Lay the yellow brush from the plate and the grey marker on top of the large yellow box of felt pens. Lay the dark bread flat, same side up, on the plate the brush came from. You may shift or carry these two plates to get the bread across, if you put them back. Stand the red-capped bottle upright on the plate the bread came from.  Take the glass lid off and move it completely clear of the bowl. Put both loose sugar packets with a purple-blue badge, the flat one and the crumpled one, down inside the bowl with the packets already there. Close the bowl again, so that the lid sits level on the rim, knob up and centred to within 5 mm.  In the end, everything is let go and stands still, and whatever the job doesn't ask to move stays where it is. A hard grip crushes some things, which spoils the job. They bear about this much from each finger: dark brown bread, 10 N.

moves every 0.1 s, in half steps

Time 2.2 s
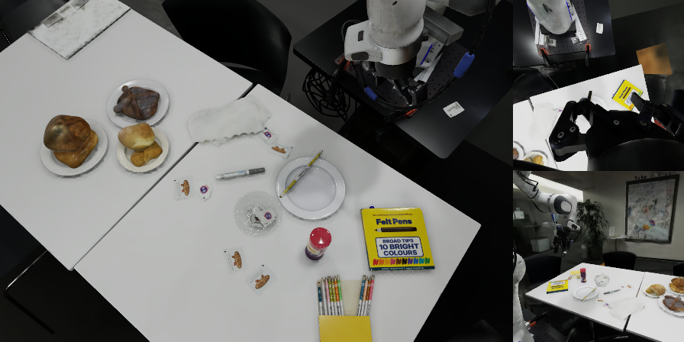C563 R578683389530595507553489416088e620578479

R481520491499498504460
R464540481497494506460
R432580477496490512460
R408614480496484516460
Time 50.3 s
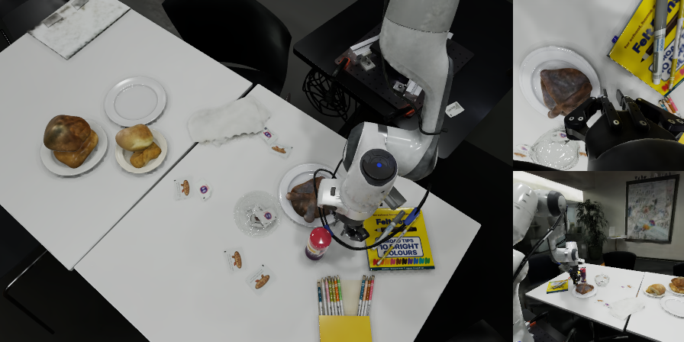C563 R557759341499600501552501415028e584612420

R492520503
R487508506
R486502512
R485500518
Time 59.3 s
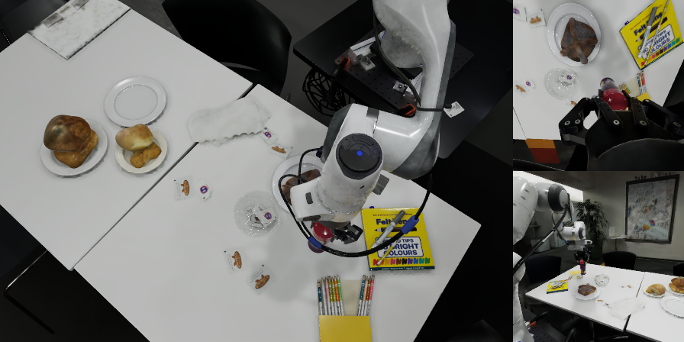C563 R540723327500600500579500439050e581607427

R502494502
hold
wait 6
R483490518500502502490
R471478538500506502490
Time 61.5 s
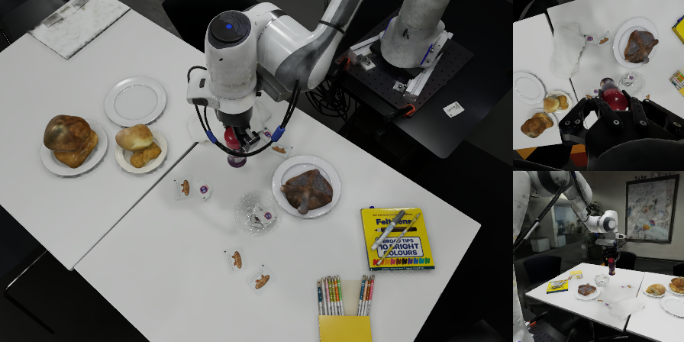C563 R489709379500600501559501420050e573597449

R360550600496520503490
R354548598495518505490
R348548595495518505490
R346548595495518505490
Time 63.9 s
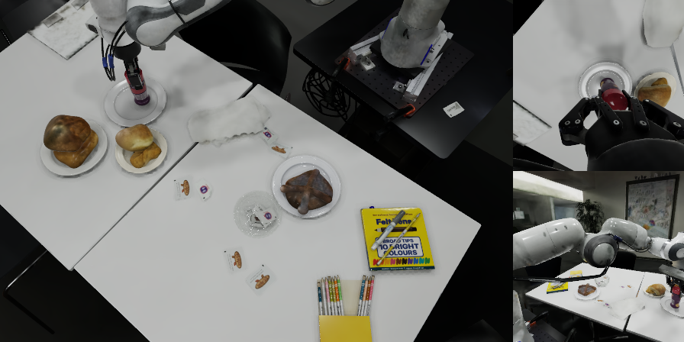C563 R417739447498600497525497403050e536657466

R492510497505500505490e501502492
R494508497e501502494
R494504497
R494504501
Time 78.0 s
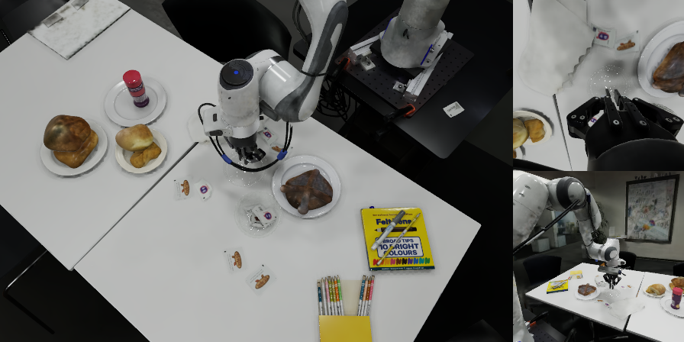C563 R494750388503600500575498434017e562609446

R492500499499498506490
R494500501
hold
hold
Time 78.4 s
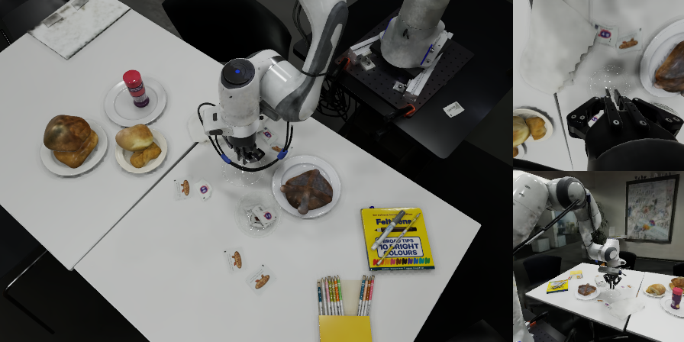C563 R493750388501600499575499434017e562609446

hold
hold
hold
hold
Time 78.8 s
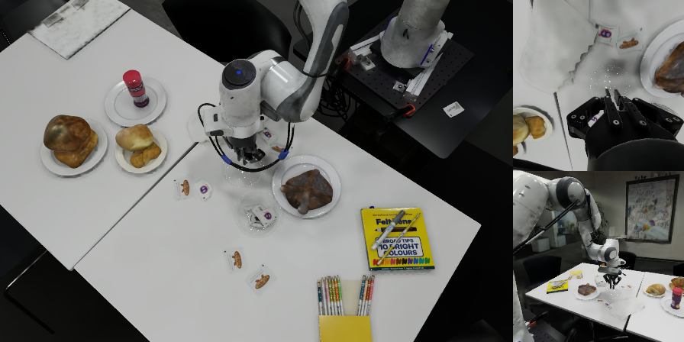C563 R493750388500600500576499435017e562609445

hold
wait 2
R502498500500500500517
R502498500500500500517
R502498500500500500517
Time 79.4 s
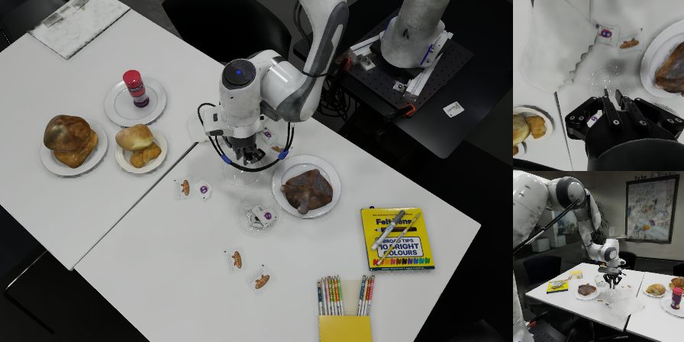C563 R493750388500600500576500435028e562609445

R502498500500500500510
R508476503
R511452508
R498428498502480498519
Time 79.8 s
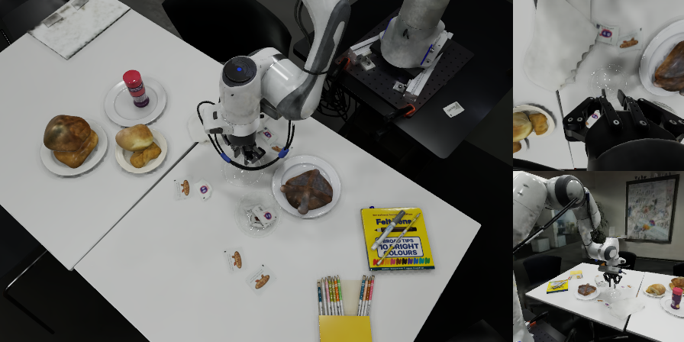C563 R493747388499600499576500436035e563607446

R485414488502458498519
R465436471503432496517
R445464460503414494508
R433494457503406494500
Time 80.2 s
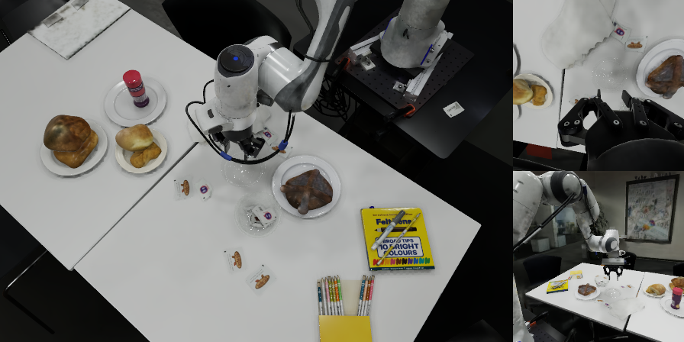C563 R489736384497600500593503462054e564605448

R428518452503402492500
R426536450501400492500
R425544446501400490500
R421548443501400492500
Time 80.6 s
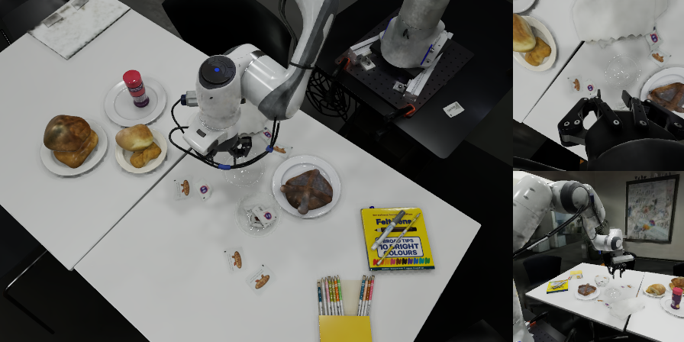C563 R480737378497600501599503511054e558612447

R417550443501400492500
R421568443499404492500
R424588448499408492500
R448598465497434492500
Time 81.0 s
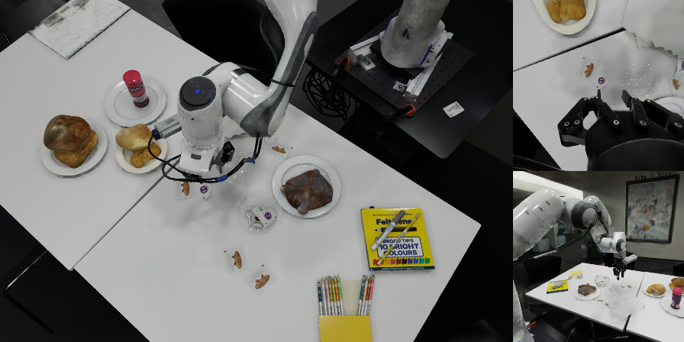C563 R471744371497600501583502556054e551625444

R470602484497458492500
R485576494497478492500
R488546496497488494500
R487520492497492494500
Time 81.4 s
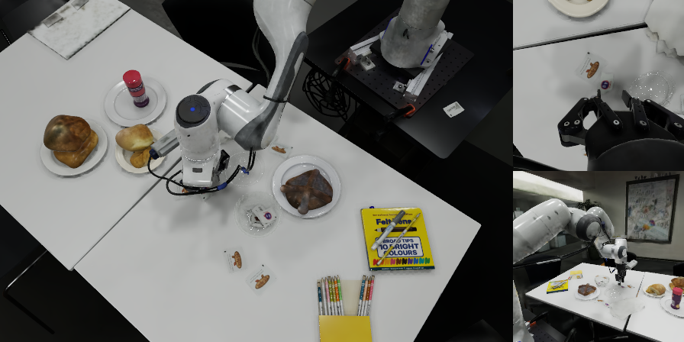C563 R470754371498600502576500565054e548634443

R487508492497494496500
R489506494497496496500
R492510497497496494500
R496514499499498494500
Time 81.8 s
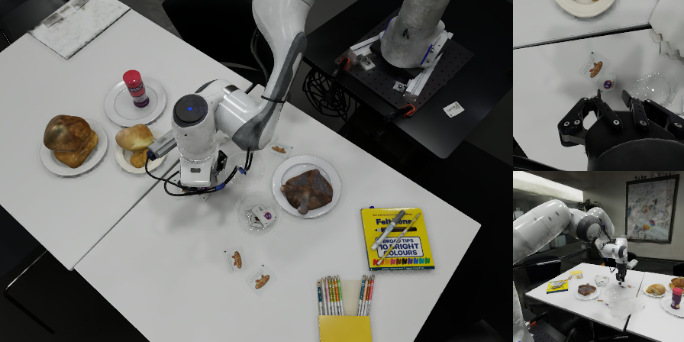C563 R468754370499600501575500567054e547635443

R498512500
R498508500
R500502498
R503498496
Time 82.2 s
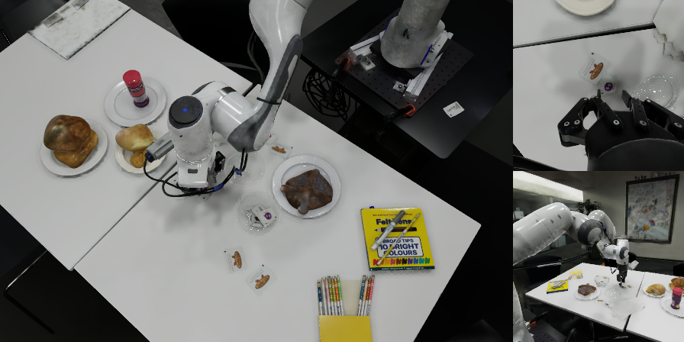C563 R468755370500600501574499567054e546638443

R504496499
R504496499
R504496501
R504498503
R504498503
R504498503
R504498503
R504498503
R496514499500504500500
R490530497500508500500
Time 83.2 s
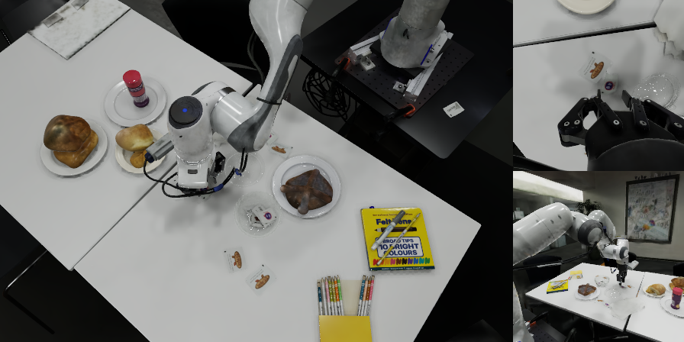C563 R468755369501600500575499567054e546638443

R492538497500508500500
R494542497500508500500
R494540497500506502500
R495534495497506504500
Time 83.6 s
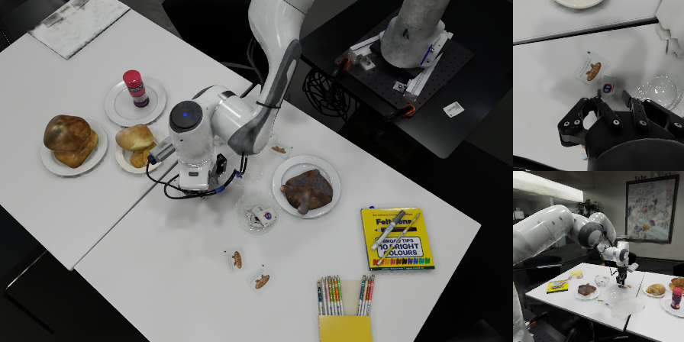C563 R469760371502600501575497566054e546640443

R491524493497504504500
R487516490497504506500
R485512490497504506500
R485510490497504506500
R485510490497504506500
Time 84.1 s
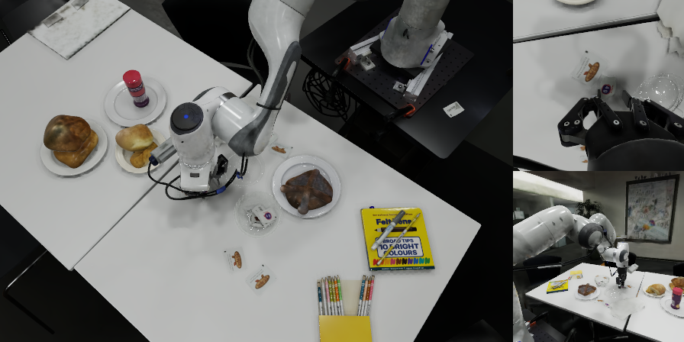C563 R469761371503600502576497565054e546641443

R485510490497504506500
R485510490497504506460
R489508492497502504460
R493506495498502502460
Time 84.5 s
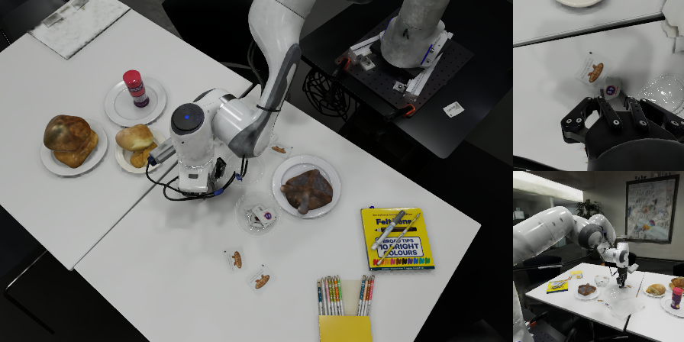C563 R467761370500600500577500564037e546642442

R500506500500500500460
R504510503500500498467
R510514503500500498476
R515498508502500498485
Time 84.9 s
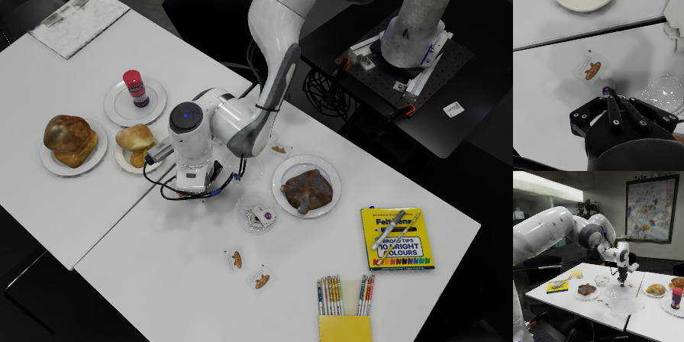C563 R466760369499600499577501564002e546642442

R520476513503500496495
R520442513
R520408513
R517394510
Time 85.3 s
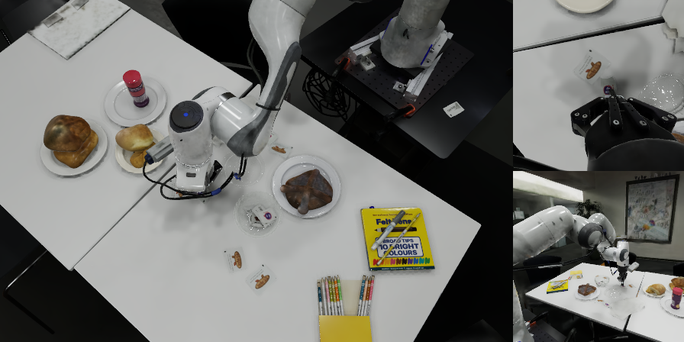C563 R466757368498600499577502564000e546640442

R513388510
R517410512
R518438517503498494500
R522460519503498494500
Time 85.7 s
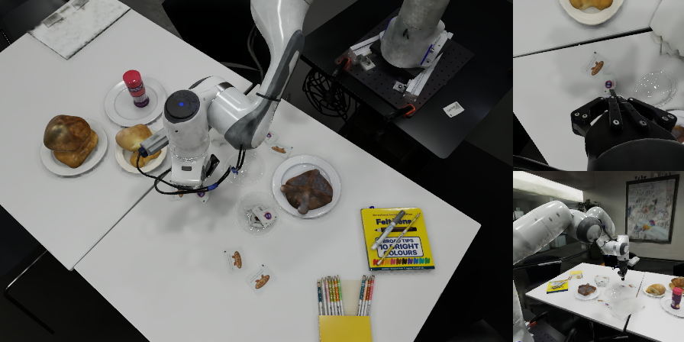C563 R465748367498600500577502564000e547636443

R522470519501498494500
R522470519501498494500
R518468517
R516468514
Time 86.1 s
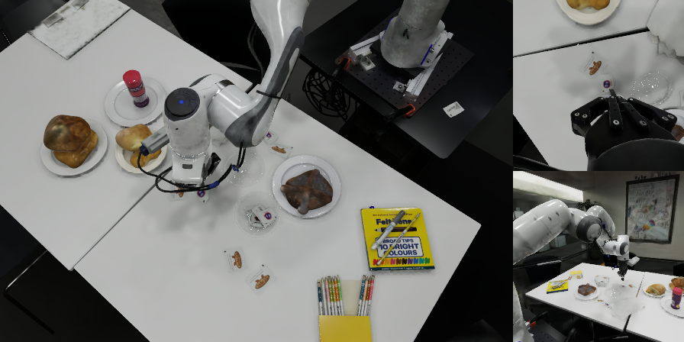C563 R466747369499600499577501564000e547634444

R515474512
R511486508
R508498503
R504506501
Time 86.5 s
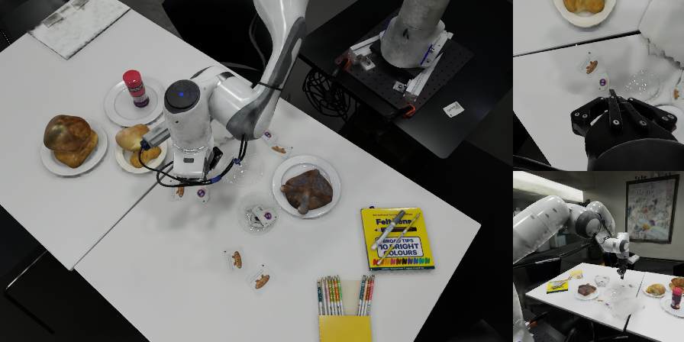C563 R468744370500600500577500564000e548630445

R498508498
R494506497
R493504495
R493502495
R493502495
R493502495
R493502495
R493502495
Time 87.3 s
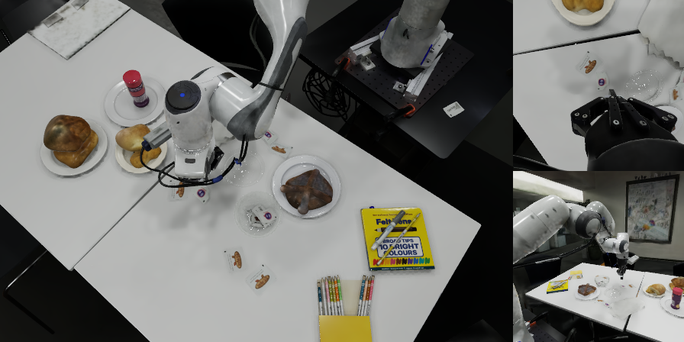C563 R468744370501600500576499565000e548631445

R481524489500498502540
R470544484500496500540
R470564486500494500540
R473578488502494500540
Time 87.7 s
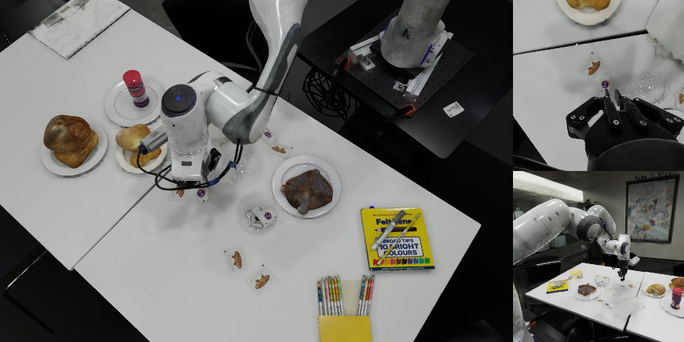C563 R466749369501600499575500566024e546635444

R483572494502494500537
R487560494504496503528
R489546494503496504520
R489538494503498506511
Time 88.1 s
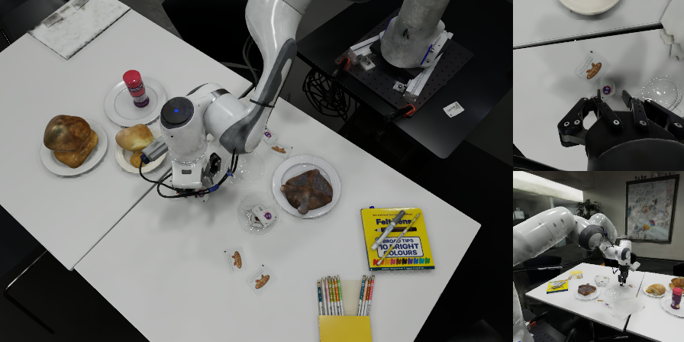C563 R466758369503600499574498567055e545643443

R491532495503498506500
R490528497503498506500
R490526497503498506500
R490524499503498506500
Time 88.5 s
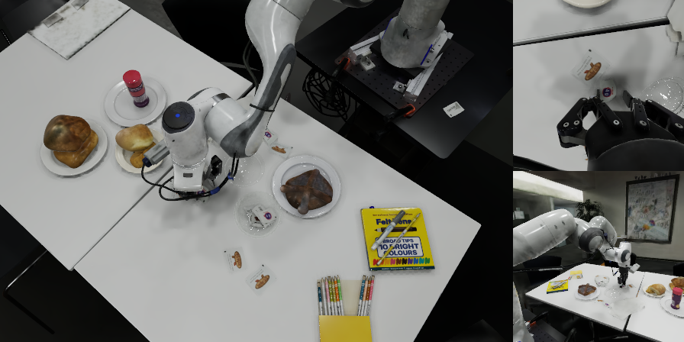C563 R466761370504600499574498567057e545645442

R490518499503498508500
R490512497503498508500
R488508496503498508500
R490508497503498506500
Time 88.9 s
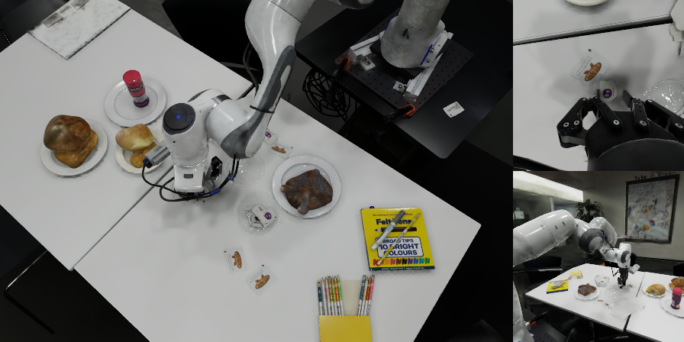C563 R466762369504600499574498567057e545646442

R490508499503498506500
R490508499503498506500
R492506497501498506500
R494506497
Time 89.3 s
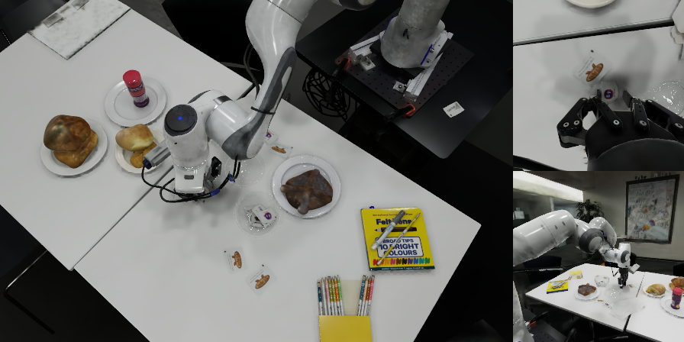C563 R465762369501600500573499568057e545646442

R498506500
R500506502
R500506502
R502506502
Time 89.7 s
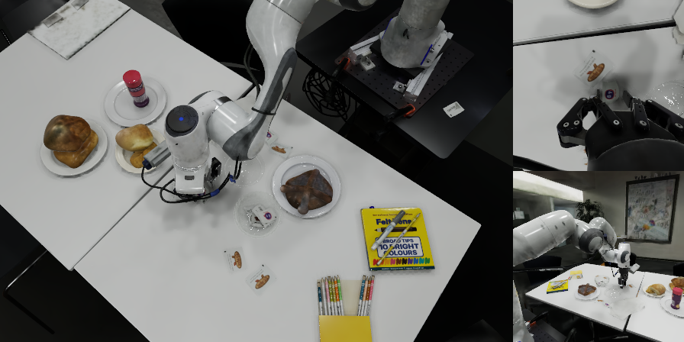C563 R465762369500600500573500568057e545646442

R502506502
R502506502
R502506502
R502504502
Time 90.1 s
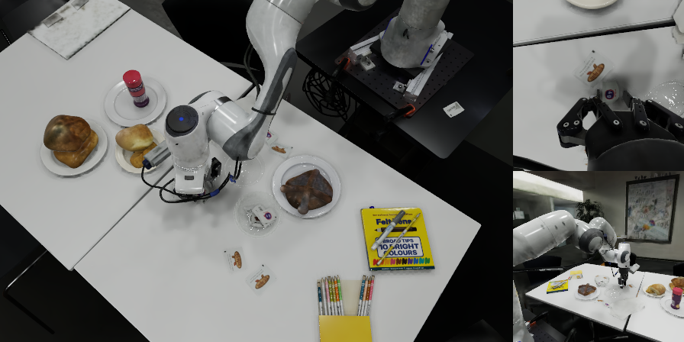C563 R465762369500600500574500568057e545646442

R502504502
R502504502
R502506502
R502508502
R502508502
R502508502
R502508502500500500460
R502508502500500500460
R502508502500500500460
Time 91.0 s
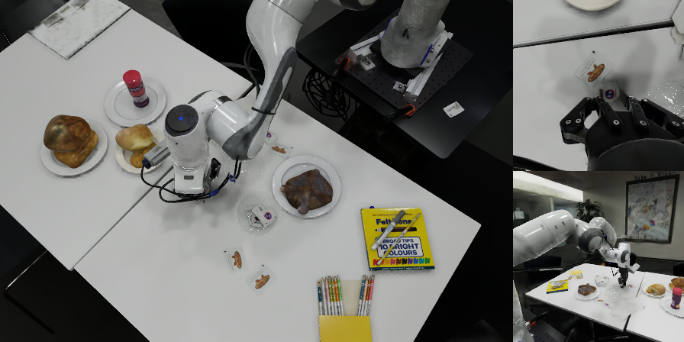C563 R464762369500600500574500567041e545646442

R505506505500500500460e500498502
R508506503500500500462
R508506503500500500463
R508508503500498498463
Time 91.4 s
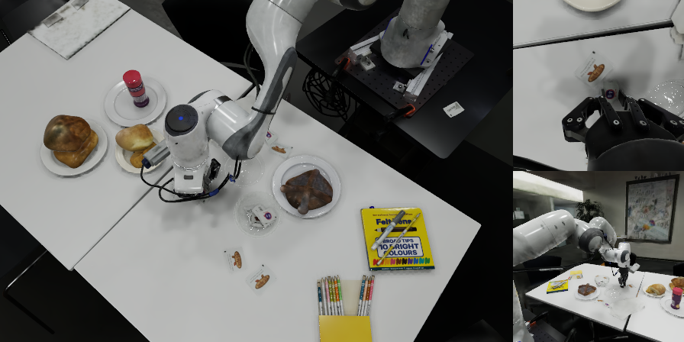C563 R464762369500600500574500567036e545646442

R508508503
R508508503
R508508503
R508508503
R508508503
R508508503
R508508503
R508508503
R508508503
R508508503
R508508503
R508508503
R508504503
R508500503
R511474508
R515448510
R521406507500500498490
R526366503
R569360481500508498490
R616370463503516496490
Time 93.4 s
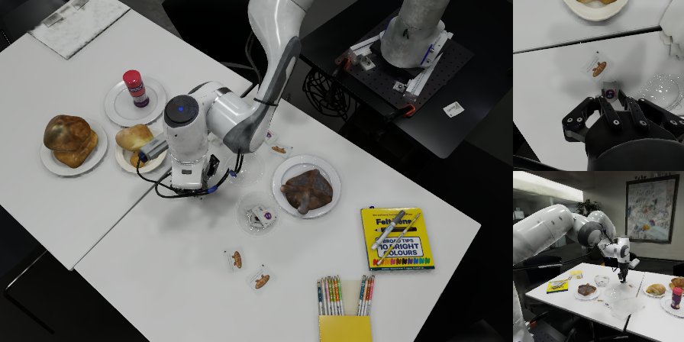C563 R465751366498600498576503565036e547638442

R662402447503522494490
R684426436505524495490
R685450430503526494490
R677462429503526496490
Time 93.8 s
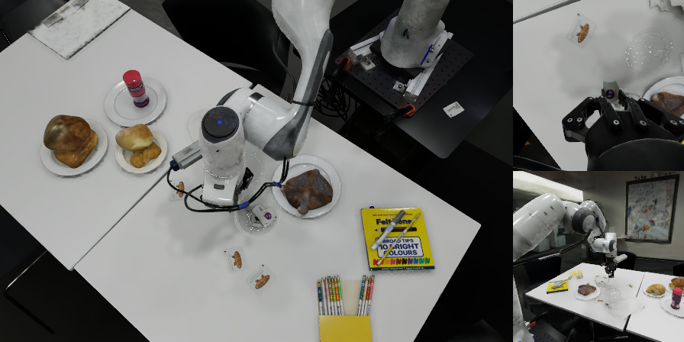C563 R488744353499600500583501556036e554627438

R634498451503522496490
R594530474502516498490
R552542503500510498490
R526544518500506498490
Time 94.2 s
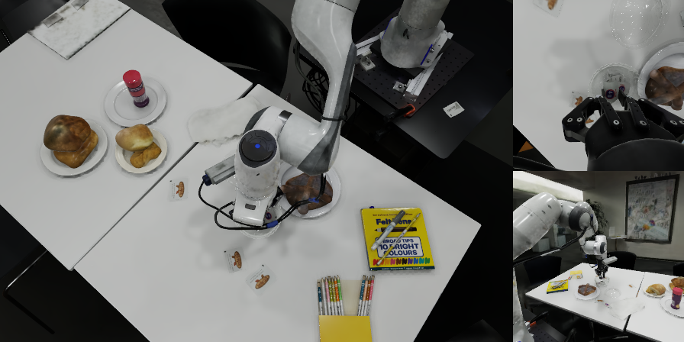C563 R502751346500600501587500550036e558626433

R513528522
R510512519
R511494511
R511482506
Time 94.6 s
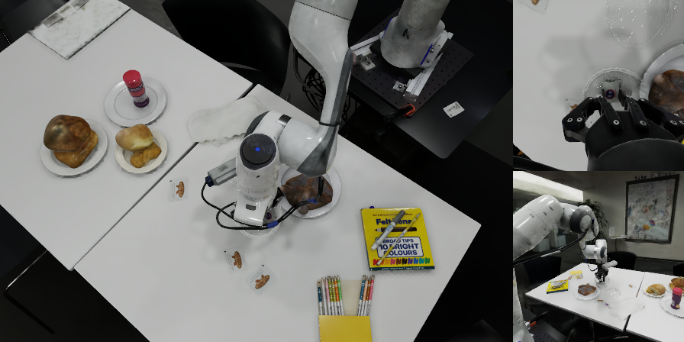C563 R503757348500600500587499549036e557628433

R509476505
R509476505
R509476505
R509476505
R509478505
R509482505
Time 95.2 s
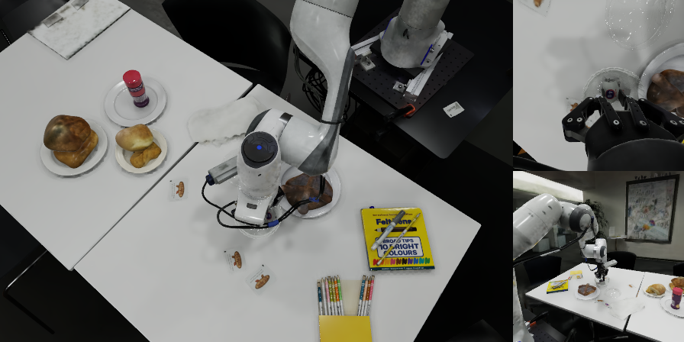C563 R503755349500600500587500549036e557626433

R507488505
R506494503
hold
hold
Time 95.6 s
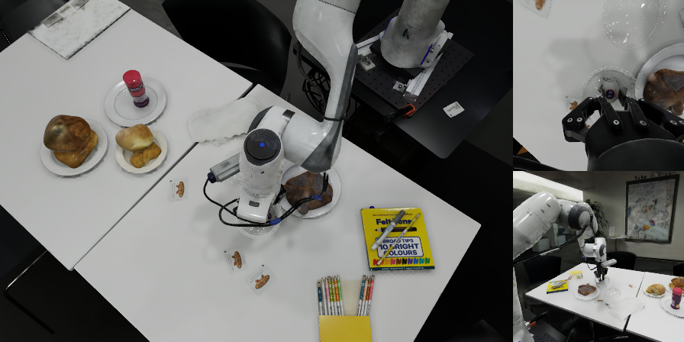C563 R504753349500600501587500549036e558624434

R500504500
hold
R498502498
R498502498
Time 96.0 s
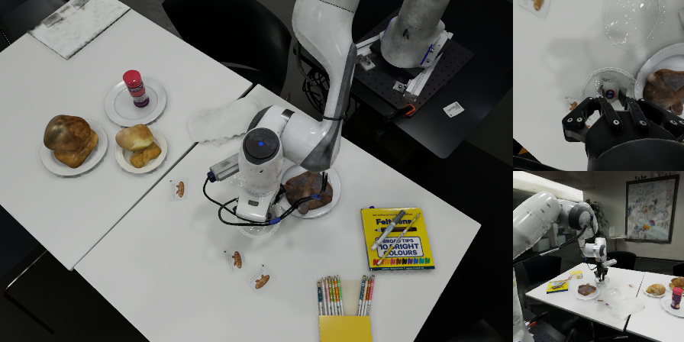C563 R504753349500600500588499548036e558624434

R498504498
R498504498
R498504498
R498504498
R498504498500498500514
R498502498500498500511
R498502498500498500511
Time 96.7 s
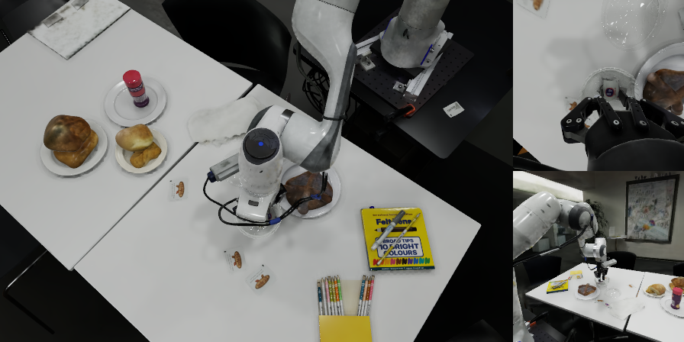C563 R504753349501600500588499548044e558624434

R498502498500498500506
R500478500
R503454504
R506420531
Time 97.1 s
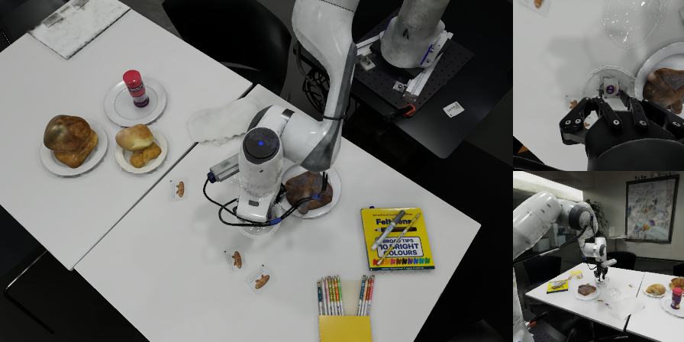C563 R504752349501600499587500549047e558623435

R508388560
R514402611502496500507
R520426654504492501507
R528458687506490501505
